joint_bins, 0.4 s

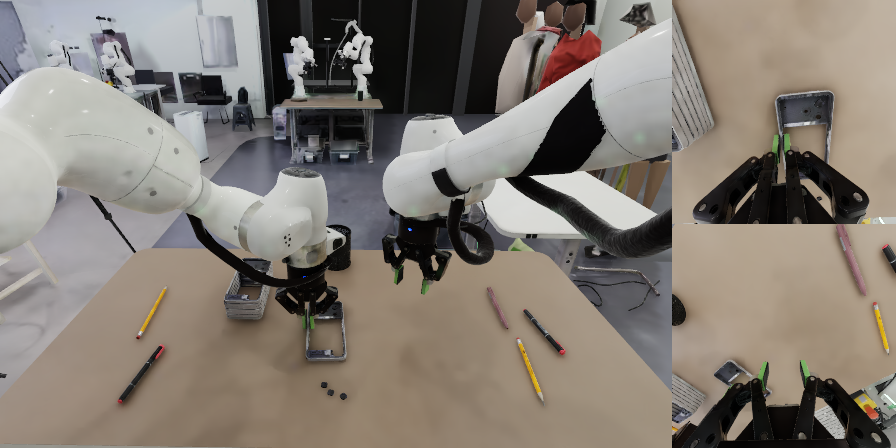R joints 16 12 8 -112 -2 124 62, 547 -160 108, 0 0 -100, -57 -82 0, 51. L joints -28 22 -6 -109 5 133 -39, 527 60 20, 2 0 -100, 5 -100 0, 5. Camera -104 -9 585, 89 1 -46, 1 -100 0

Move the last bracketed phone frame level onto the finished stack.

128 128 128 128 128 128 128 158 128 121 128 133 126 115 130 1
